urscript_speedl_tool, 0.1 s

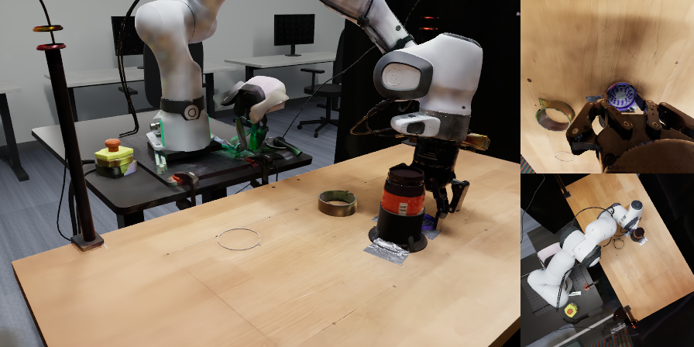R 314 388 760, -10 99 -6, 68 3 -73, 65. Camera 399, 0 36 93, 100 0 0

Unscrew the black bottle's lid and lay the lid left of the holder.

speedl(in_tool([0.000, 0.000, 0.000, 0.00, 0.00, 0.00]), a=5)
rq_move(184)
